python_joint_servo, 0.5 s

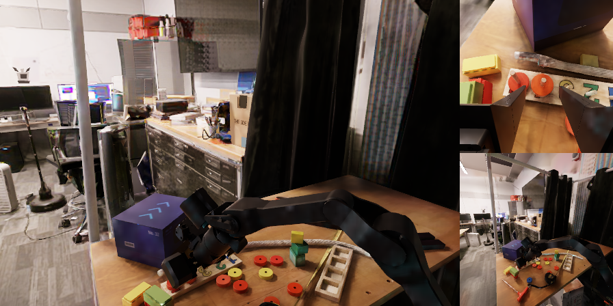R joints 16 124 104 -31 9 11, 555 126 56, 64 2 -77, 2 -100 0, 45. Camera 51 462 506, 71 -65 -27, -68 -73 -2
arm.servo_j([0.271, 2.167, 1.812, -0.535, 0.155, 0.193])
arm.gripper.move(0.045)

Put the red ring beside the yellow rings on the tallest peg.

arm.servo_j([0.208, 1.986, 1.511, -0.412, 0.135, 0.167])
arm.gripper.move(0.046)
